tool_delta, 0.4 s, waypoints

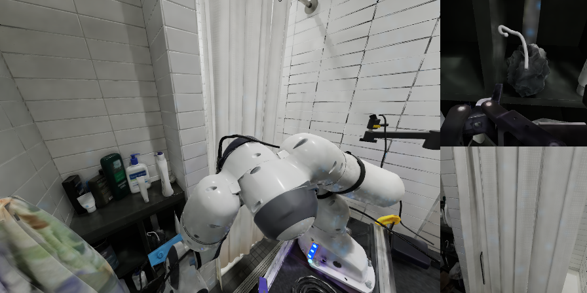R -291 657 469, -61 33 72, 76 0 65, 88. Camera 575, -1 33 94, 100 4 0

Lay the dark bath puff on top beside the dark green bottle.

R494500555500499499499
